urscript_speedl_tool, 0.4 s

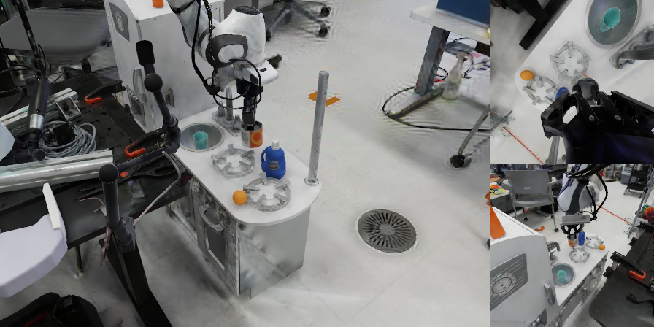R 15 739 1066, 2 100 0, 11 0 99, 29. Camera 865, 0 64 77, 100 0 0

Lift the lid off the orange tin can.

speedl(in_tool([-0.021, 0.077, 0.027, 0.00, 0.01, 0.54]), a=5)
rq_move(155)
